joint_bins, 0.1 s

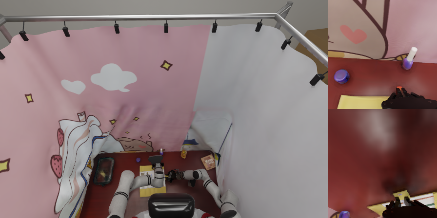R joints 30 114 -116 -61 65 45 124, 362 -2 16, 23 59 -78, -93 36 0, 14. L joints -64 -116 157 57 159 58 -279, 461 66 33, 60 5 -80, 8 -100 0, 5. Camera -56 33 1316, 64 -2 -77, -3 -100 0

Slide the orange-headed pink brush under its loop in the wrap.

128 128 128 128 128 128 128 60 130 129 129 134 130 133 125 0
